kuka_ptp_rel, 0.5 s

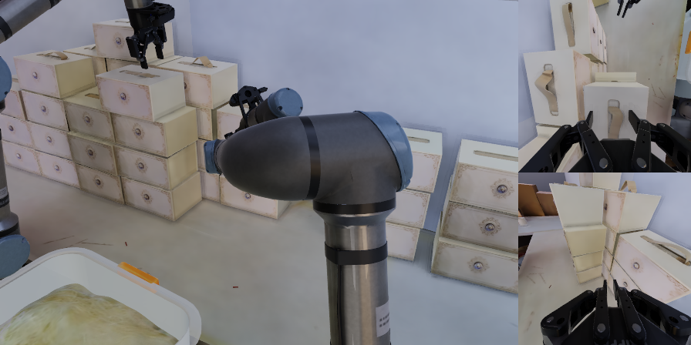R joints -44 -112 -93 -13 106 -19, 582 47 323, 33 74 -59, 94 -34 9, 16. L joints -91 -99 -57 -104 93 83, 570 349 504, 18 5 -98, -98 -11 -18, 72. Camera -316 -666 831, 72 51 -47, 58 -82 0

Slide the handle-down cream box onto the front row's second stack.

R: PTP_REL {A1 -4.12, A2 3.35, A3 -16.44, A4 14.69, A5 -8.18, A6 7.17}
R: GRIP(24.0)
L: PTP_REL {A1 -4.70, A2 -0.07, A3 -10.52, A4 8.30, A5 5.33, A6 -5.30}
L: GRIP(72.1)
